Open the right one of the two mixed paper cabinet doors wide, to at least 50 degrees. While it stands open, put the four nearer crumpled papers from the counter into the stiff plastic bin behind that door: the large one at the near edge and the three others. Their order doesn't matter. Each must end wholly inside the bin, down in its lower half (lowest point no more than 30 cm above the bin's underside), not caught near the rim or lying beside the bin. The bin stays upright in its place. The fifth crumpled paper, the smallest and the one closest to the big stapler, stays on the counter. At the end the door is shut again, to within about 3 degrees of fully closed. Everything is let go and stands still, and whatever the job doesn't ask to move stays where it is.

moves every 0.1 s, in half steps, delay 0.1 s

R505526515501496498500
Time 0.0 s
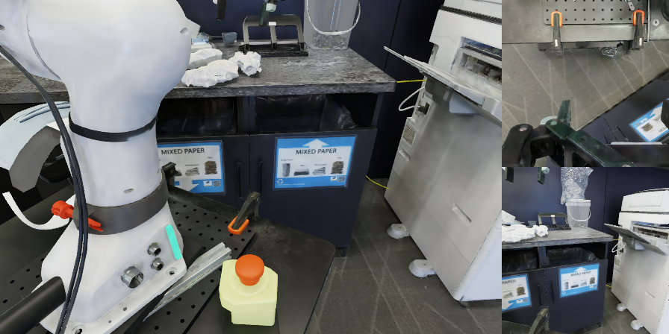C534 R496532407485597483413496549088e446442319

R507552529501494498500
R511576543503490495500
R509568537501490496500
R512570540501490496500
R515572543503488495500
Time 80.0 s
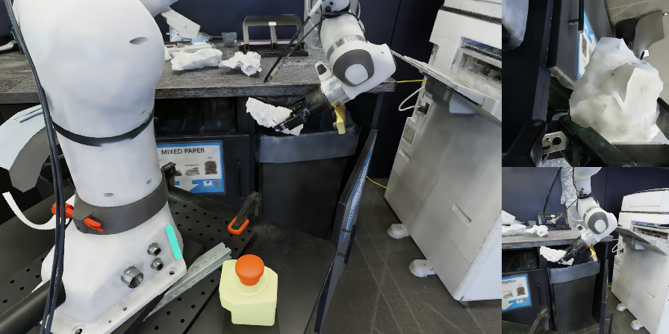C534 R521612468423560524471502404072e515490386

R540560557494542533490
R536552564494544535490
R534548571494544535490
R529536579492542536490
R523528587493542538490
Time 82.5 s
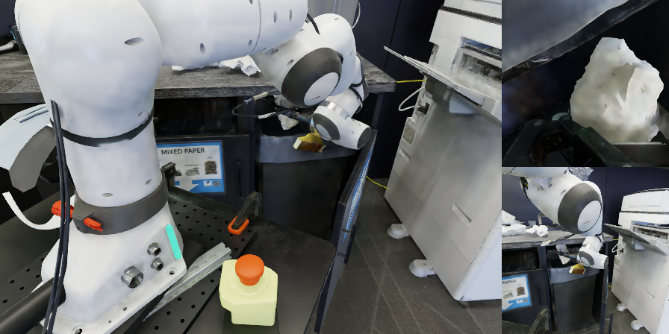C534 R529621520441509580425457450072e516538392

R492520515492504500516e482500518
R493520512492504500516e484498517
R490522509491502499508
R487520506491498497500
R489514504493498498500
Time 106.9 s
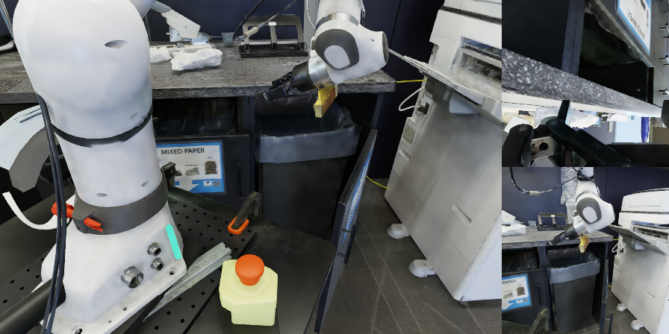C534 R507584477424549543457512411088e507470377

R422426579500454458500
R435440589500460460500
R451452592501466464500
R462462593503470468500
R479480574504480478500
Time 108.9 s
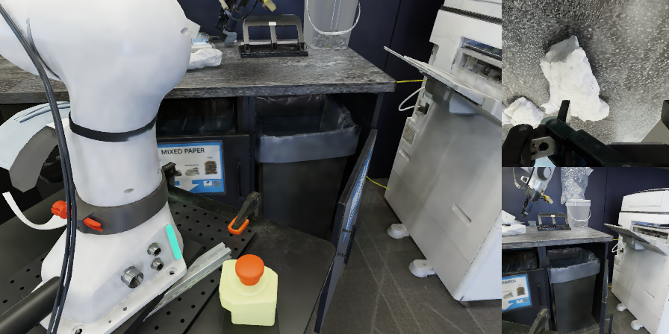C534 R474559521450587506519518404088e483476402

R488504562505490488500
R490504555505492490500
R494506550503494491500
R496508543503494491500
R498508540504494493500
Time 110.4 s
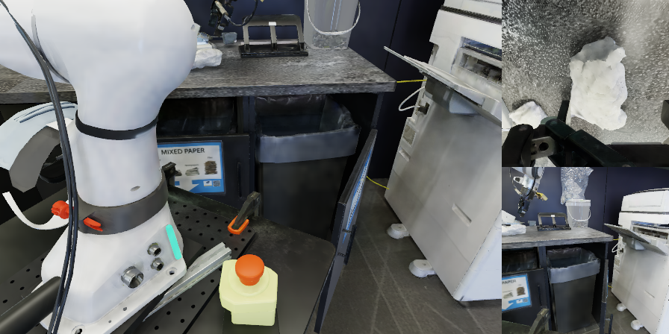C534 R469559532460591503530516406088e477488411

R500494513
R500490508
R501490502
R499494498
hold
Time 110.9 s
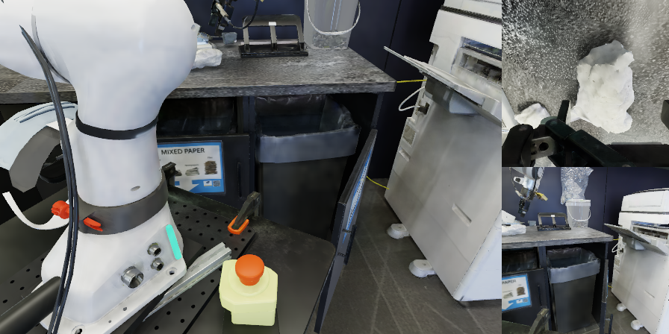C534 R469558534459591505529518406088e477491412

R501500496
R501502496
R501502496
R501502496
R501502496
R501502496
R499502496
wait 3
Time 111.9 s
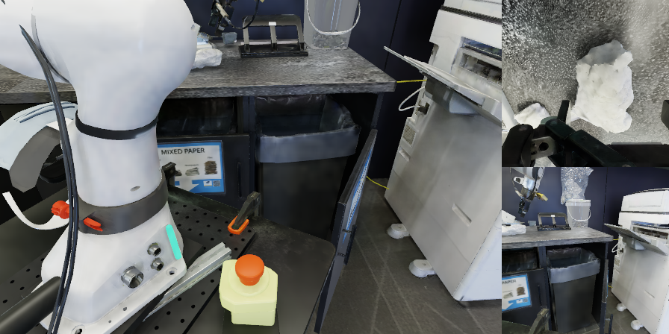C534 R469559534459591504529518406088e477491412

hold
R502496499
R502496499
R494512500
R484528503
R478544505502498499500
R474554510
R471568513
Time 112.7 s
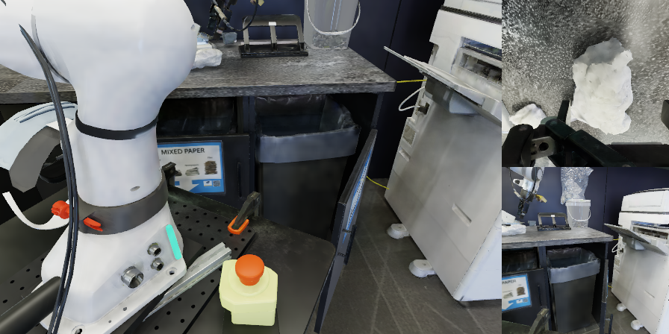C534 R467563533459591503530517406088e477491412

R467578514506498498500
R467584516506498498500
R468588518506498498500
R474578518506498498500
R479568519506498498500
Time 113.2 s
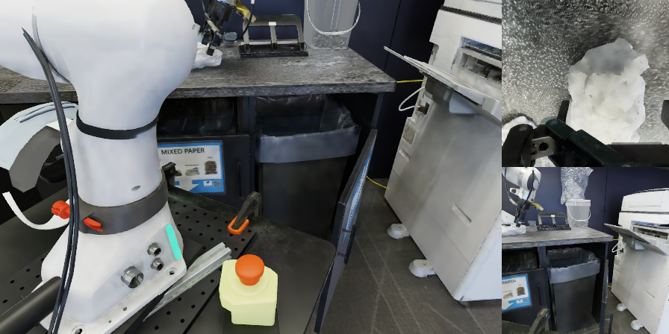C534 R460576533459591503529516406088e476492413

R487550519506498498500
R493538519506496498500
R500524519506498498500
R502516520508498498500
R504512520508498498500
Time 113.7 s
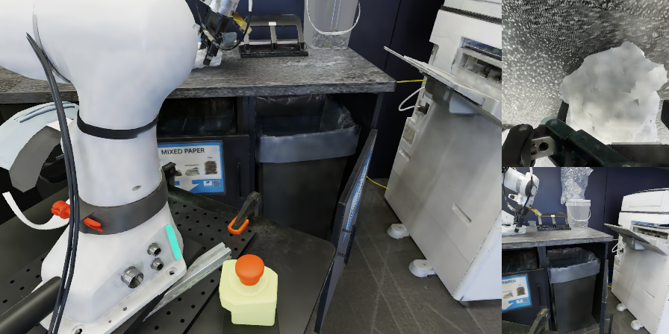C534 R458582533458591502530516406088e475494414

R504512520508498498500
R501512518506498498460
R501512518506498498460
R500512515506498498460
R502510512504498499460
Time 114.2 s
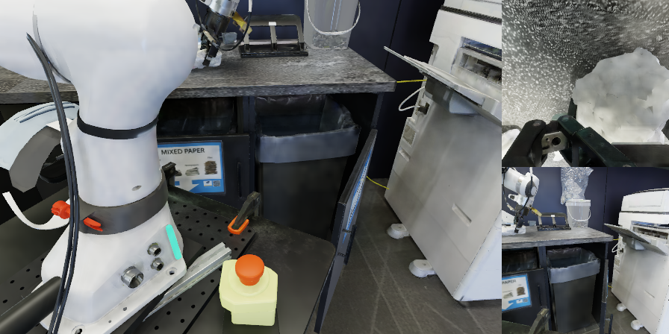C534 R458582534459591504530518406065e475495414

R503508510501498498460
R502510508501500498460
R502510508501500498460
R502508508500500500460
R502508506
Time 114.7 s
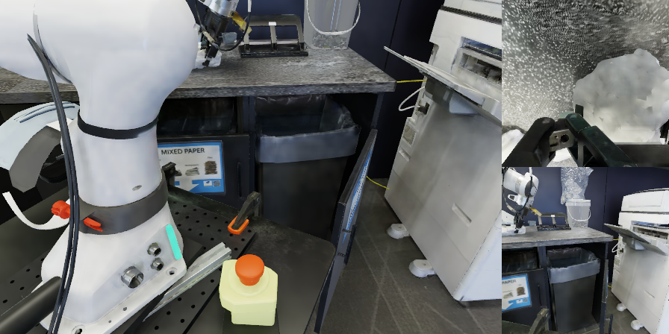C534 R458582534460591504531518407063e474495415

R502508506
R503508503
R502508501
R507488489
R512468478
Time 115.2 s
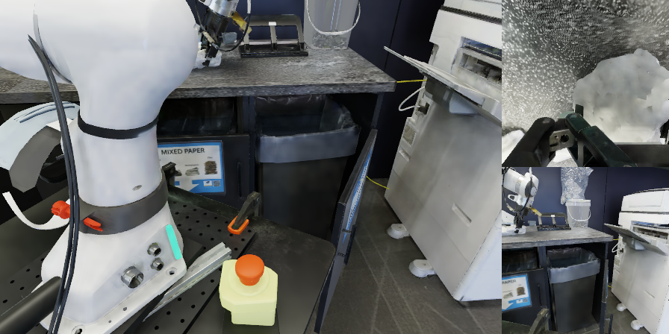C534 R458582535460591505531519407062e474495414

R517448466
R520428456
R516434455
R506448458
R498466461
R491480465495500504490
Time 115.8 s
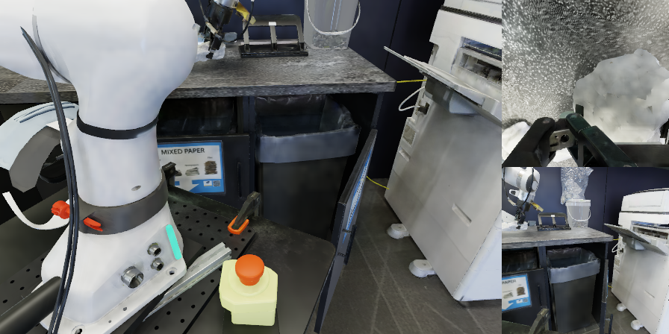C534 R462575534461592506531519407062e475490412

R493484469495500506490
R492486473
R493492477
R492500481
R492506488
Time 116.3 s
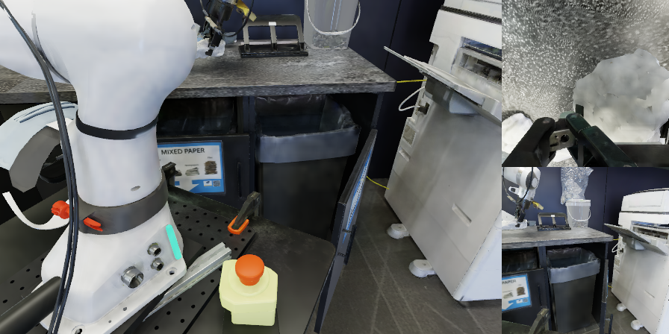C534 R462572531460591505531519407062e476486410

R493508496
R497506503
R500502506
R500500508
R502500508
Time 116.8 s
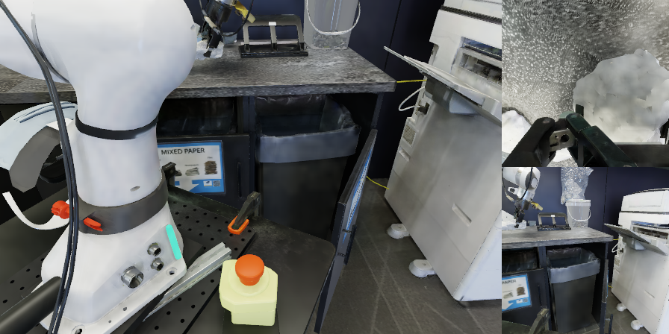C534 R461573529459591504531518407062e476484410

R502500508
R502500508
R500500508
R500500506
R500500506
R499502504
R499504504
R499504504
R499504502
hold
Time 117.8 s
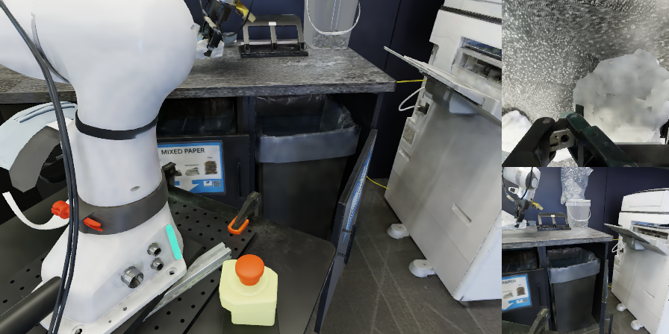C534 R461573530459591504531518407062e476485410

hold
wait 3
R513488475496500501490
R526476450493500504490
R540464427487500506490
R537464424487498506490
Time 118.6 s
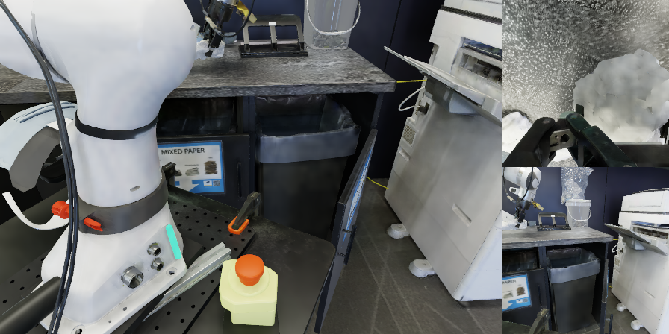C534 R463572528458591504530518406062e478484409

R539466409487498506490
R538470398485498507490
R538474384484500509490
R530478399485500507490
R533486396487500506490
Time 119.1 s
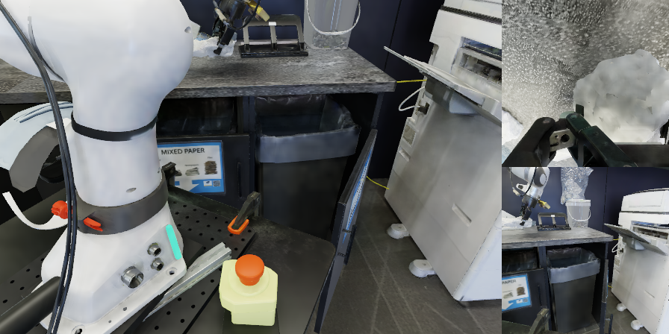C534 R471569518454589499529514405062e482478404

R534492391487500506490
R538496384486502509490
R530496399487502506490
R531500398489502505490
R533506396489504505490
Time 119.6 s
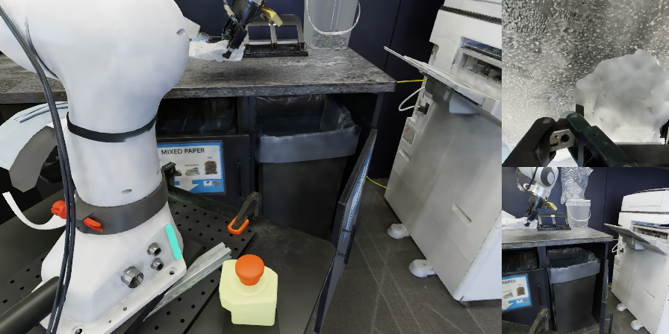C534 R479569506450587496527511404062e485472398

R537512388490504507490
R531508405491504505490
R536514405491506505490
R538518405491508505490
R543526401491510505490
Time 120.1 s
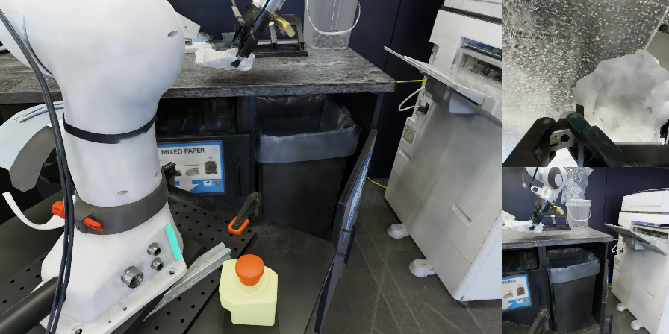C534 R487573493446584493523507403062e489468393

R534520414493508504490
R537526417495510504490
R539532421497512503490
R544538418497514503490
R535530431497512503490
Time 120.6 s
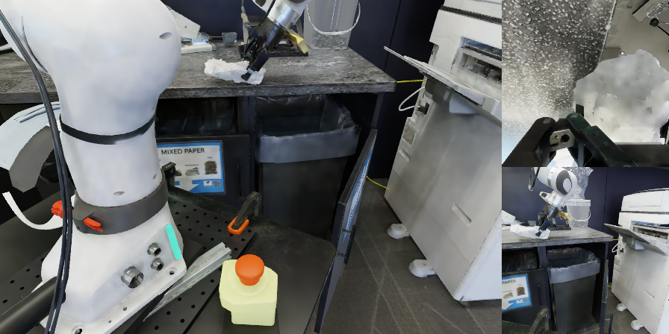C534 R494579483442582494518505402062e492467389

R538534432499514502490
R541540435499516502490
R546550433499518504490
R537540443499514502490
R541548450499518504490
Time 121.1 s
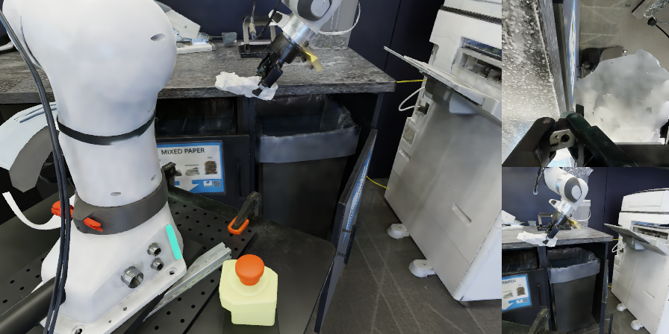C534 R504588472439579498509505400062e497468386

R543556455500520506490
R549566456498524507490
R538554461500518506490
R543558468500522508490
R545560478500526508490
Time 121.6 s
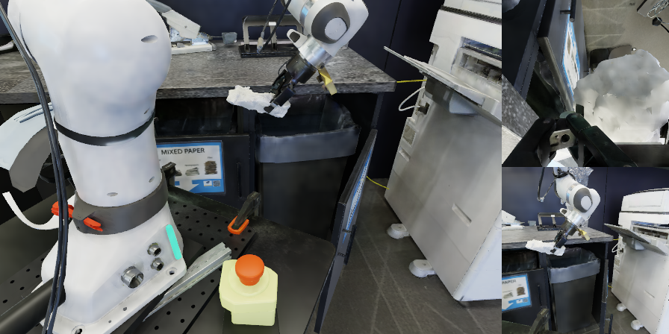C534 R512598467436576506496505400062e503472385

R554566484501532510490
R561572494502536512490
R564574505502540514490
R554560511502534512490
R551558524503536516490
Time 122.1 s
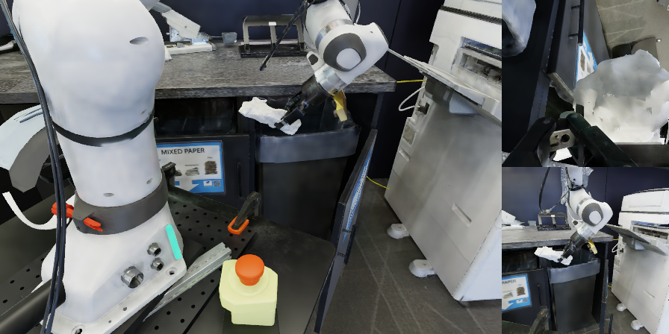C534 R523610466433571521474505403062e511480384

R552556539503540518490
R552552553504546520490
R550552562503550522490
R543546571501552525490
R539540578499552525490
